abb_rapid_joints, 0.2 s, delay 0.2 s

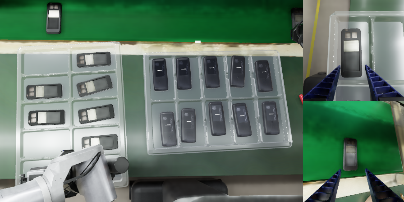R joints -33 -28 14 -76 -2 65 -74, 534 -363 70, 59 -30 -75, 0 -93 38, 56. L joints -5 72 -62 -127 18 88 -76, 88 420 18, -4 53 -85, 100 8 0, 57. Camera 144 196 862, 18 -6 -98, -1 -100 6
T_ROB_R: MoveAbsJ [-32.9,-27.8,14.5,-75.9,-1.9,65.1,-74.0], vmax, fine, tool0;
T_ROB_R: g_MoveTo 56.2;
T_ROB_L: MoveAbsJ [-4.9,72.0,-61.6,-127.4,18.4,88.3,-76.3], vmax, fine, tool0;
T_ROB_L: g_MoveTo 56.6;

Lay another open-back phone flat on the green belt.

T_ROB_R: MoveAbsJ [-32.9,-27.9,14.3,-76.0,-1.9,65.3,-74.0], vmax, fine, tool0;
T_ROB_R: g_MoveTo 55.9;
T_ROB_L: MoveAbsJ [-5.0,72.0,-61.7,-127.3,18.3,88.3,-76.4], vmax, fine, tool0;
T_ROB_L: g_MoveTo 37.1;
